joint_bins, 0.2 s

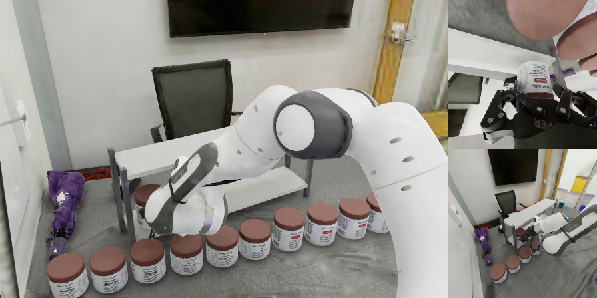R joints 15 43 17 -110 22 199 -33, 689 348 141, 62 34 -71, -49 87 0, 86. Camera -259 433 843, 84 -26 -48, -29 -96 0

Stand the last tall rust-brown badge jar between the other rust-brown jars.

128 126 129 125 128 129 128 134
